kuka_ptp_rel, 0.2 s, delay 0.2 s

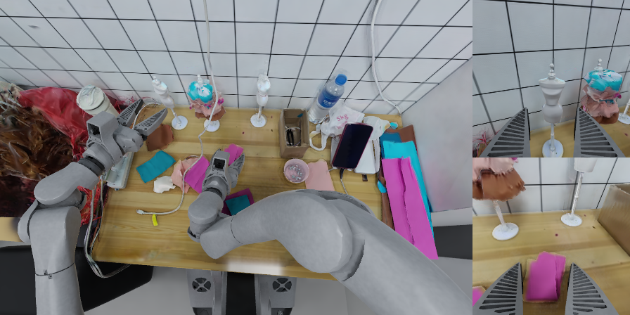R joints 14 15 -145 -86 156 53 -60, 433 32 26, 74 -17 -65, -22 -98 0, 81. L joints 72 22 -13 -112 -13 41 -30, 524 268 205, 87 -35 -34, -37 -93 0, 79. Base. Camera 141 -9 788, 34 2 -94, 0 -100 -3

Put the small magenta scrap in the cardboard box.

R: PTP_REL {A1 -0.71, A2 0.31, A3 -0.28, A4 0.85, A5 0.00, A6 0.03, A7 0.14}
R: GRIP(82.1)
L: GRIP(80.5)
